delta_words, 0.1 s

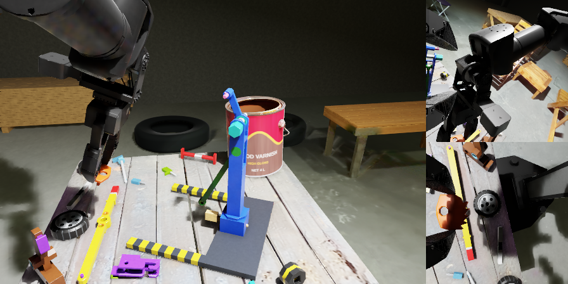R -235 323 565, -31 95 9, 10 -6 99, 58. L -182 41 618, 30 50 -81, -68 71 18, 64. Camera 467, 0 41 91, 100 0 0

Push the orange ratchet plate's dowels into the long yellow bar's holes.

R left 4 down 28 near 9 tipnear 3 ccw 3 tipright 4 close 41 L right 0 tipaway 0 open 1
